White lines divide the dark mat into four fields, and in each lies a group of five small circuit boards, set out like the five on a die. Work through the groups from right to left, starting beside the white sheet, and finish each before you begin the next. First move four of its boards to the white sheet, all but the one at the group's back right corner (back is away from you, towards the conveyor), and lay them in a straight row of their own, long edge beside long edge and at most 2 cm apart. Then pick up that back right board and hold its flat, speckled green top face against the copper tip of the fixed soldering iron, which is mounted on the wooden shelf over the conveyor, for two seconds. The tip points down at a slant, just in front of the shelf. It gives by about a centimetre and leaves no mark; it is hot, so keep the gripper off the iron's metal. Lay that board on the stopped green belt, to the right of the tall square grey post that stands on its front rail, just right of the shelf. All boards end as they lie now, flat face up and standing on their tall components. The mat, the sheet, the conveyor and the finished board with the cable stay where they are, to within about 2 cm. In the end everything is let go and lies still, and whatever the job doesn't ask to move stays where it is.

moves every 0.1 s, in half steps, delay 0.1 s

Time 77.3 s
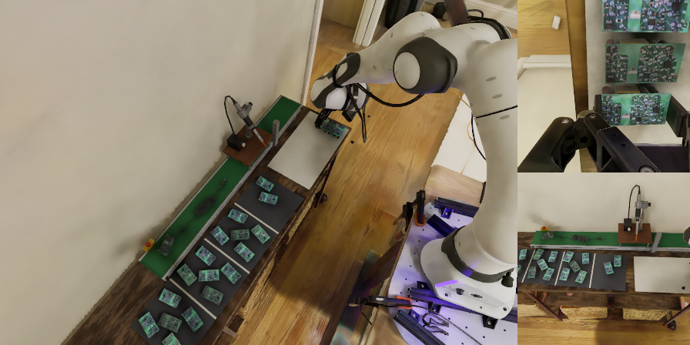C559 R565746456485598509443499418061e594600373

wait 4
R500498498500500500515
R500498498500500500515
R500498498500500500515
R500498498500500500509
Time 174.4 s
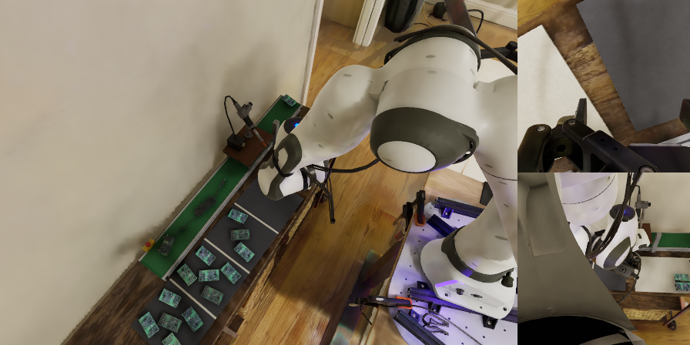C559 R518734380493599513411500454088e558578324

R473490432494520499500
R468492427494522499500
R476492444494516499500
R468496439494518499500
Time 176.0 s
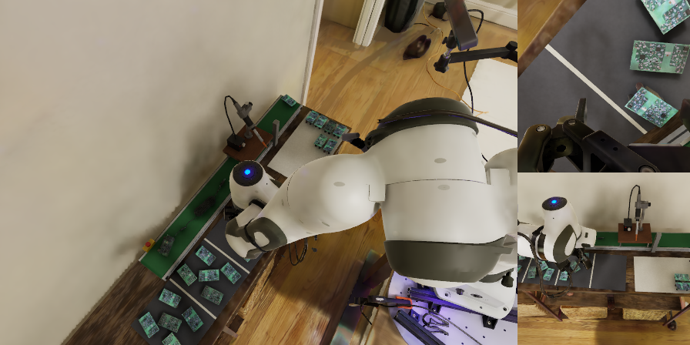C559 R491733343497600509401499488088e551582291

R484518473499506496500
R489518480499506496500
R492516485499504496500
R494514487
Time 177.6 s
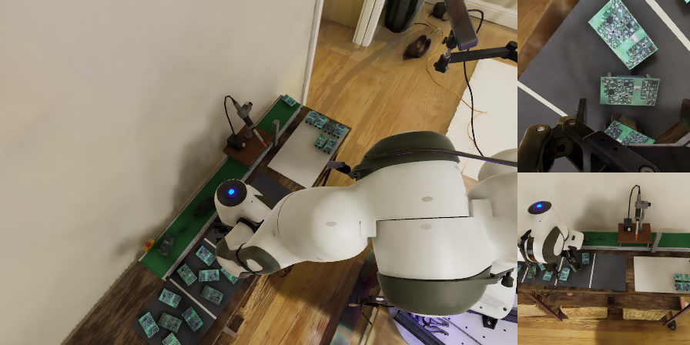C559 R485738335499600510400500492088e549588285

R504502501
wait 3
R493512503498502500500
R487522504
R485522504498504502500
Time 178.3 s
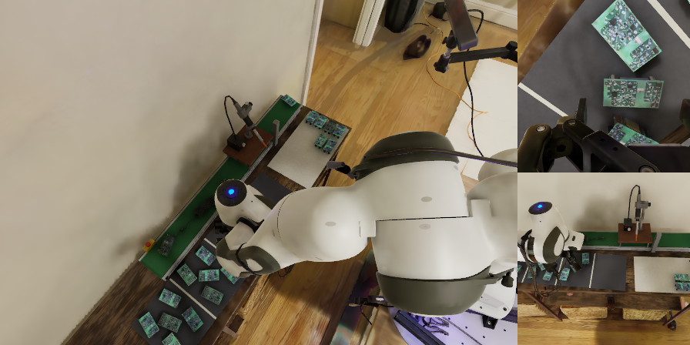C559 R485739335500600509400501492088e549589286

R488528502
R490530499
R492528497
R492526497
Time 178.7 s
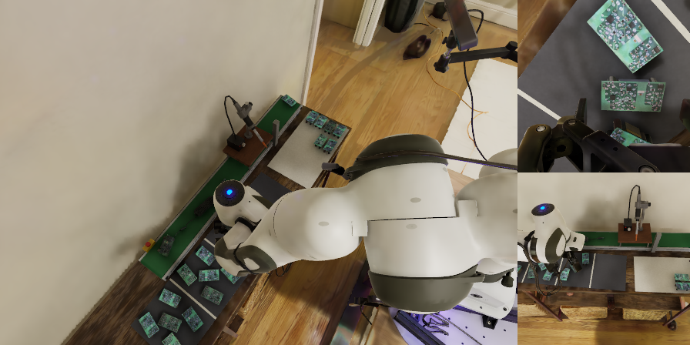C559 R485742336501600509400501493088e547592287

R492522497
R490518499
R494514497
R499510496
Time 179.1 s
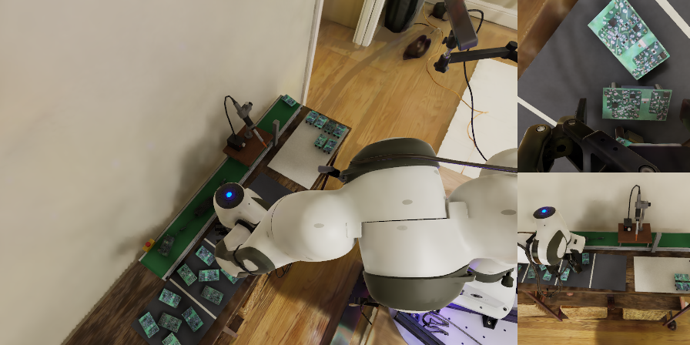C559 R485745335502600508400502493088e547594287

R498506498
R496504497
R496502499
R496502499
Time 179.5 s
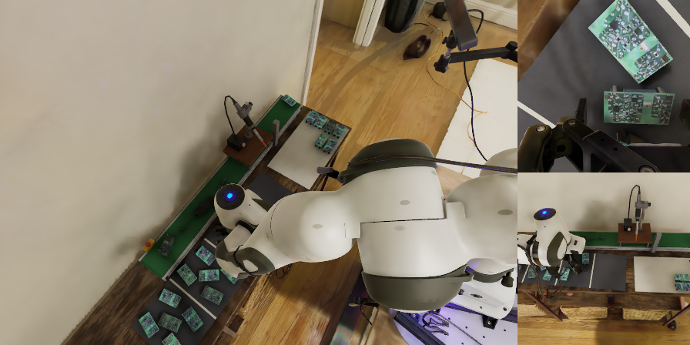C559 R485746335501600508400502494088e546595287

R496502499
R496500499
hold
hold
hold
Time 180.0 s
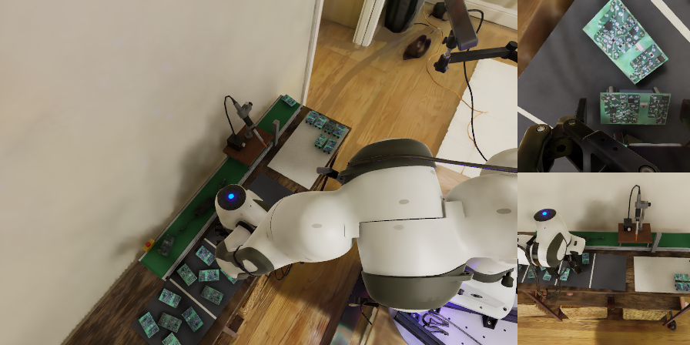C559 R484746335500600508400500495088e546595287

hold
R504498501
R504498499
R504498499
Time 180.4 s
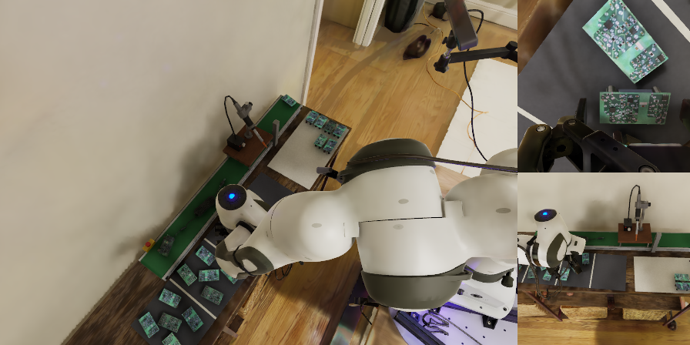C559 R484746335499600508400500494088e546595288

R504498499
hold
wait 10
R500498498500500500460
R500498498500500500460
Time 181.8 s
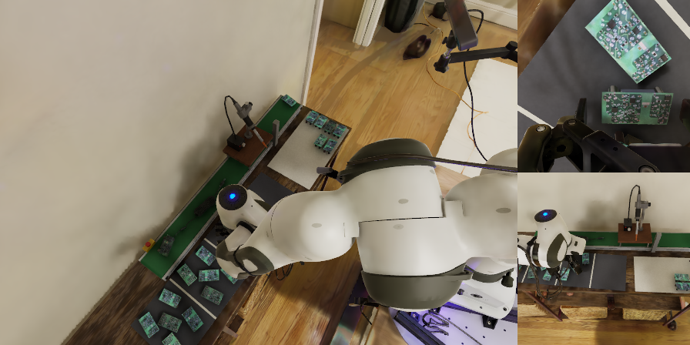C559 R485746335499600508400500494086e546595288

R500498498500500500460
R500500498500500498460
R502500498500500498460
R502500500500500498460
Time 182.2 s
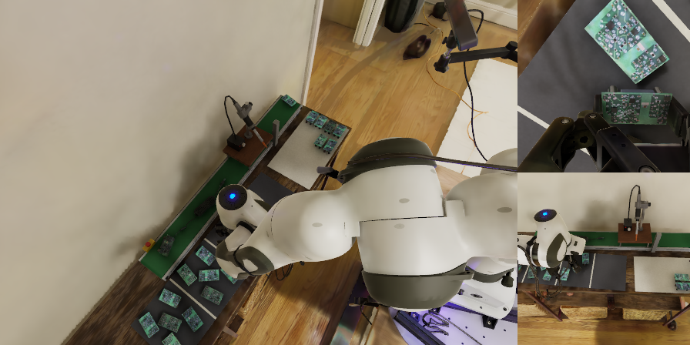C559 R485746335499600508400500494061e546594288

R502500500500500498460
hold
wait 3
R506476501
R510452501
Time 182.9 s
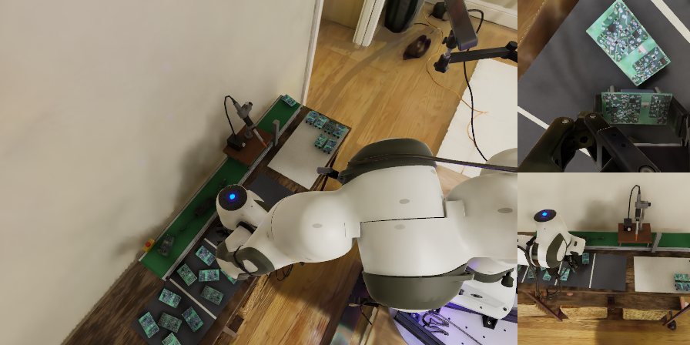C559 R485746335499600508400500494061e547594287

R513428510
R518410517
R531422537500494500490
R544440557500488500490
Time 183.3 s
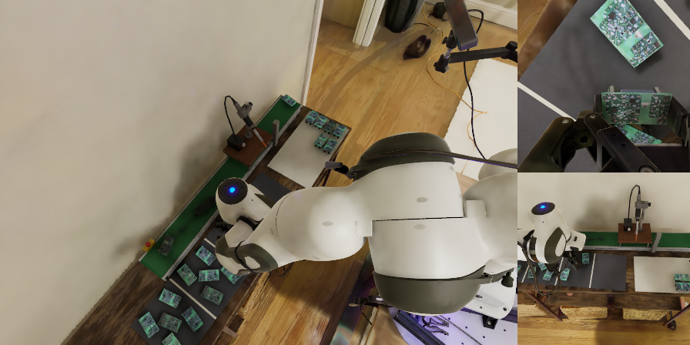C559 R486738337499600509400500494061e549589286

R556460573498484498490
R544480559500486500490
R539488566500484500490
R537494570502480502490
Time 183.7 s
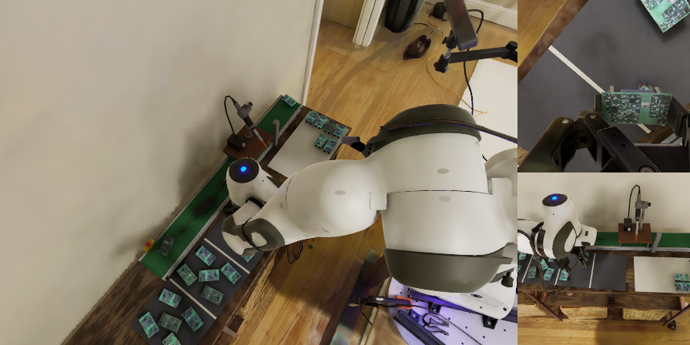C559 R493732346500600508401501489061e551582291

R538496574502476502490
R528496559499480504490
R530494561499480504490
R531492565499478504490
